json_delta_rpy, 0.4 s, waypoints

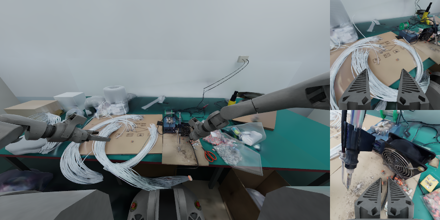R 405 -170 31, 43 26 -87, 52 -86 0, 21. L 333 419 144, 61 -36 -71, -50 -87 0, 119. Base. Camera -129 24 586, 88 -2 -47, -2 -100 1

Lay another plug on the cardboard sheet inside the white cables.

{"right": {"position": {"x": -0.9, "y": 0.2, "z": -5.6}, "rotation": {"roll": 0.1, "pitch": 0.2, "yaw": 0.0}}, "left": {"position": {"x": 0.0, "y": -0.1, "z": 0.0}}}
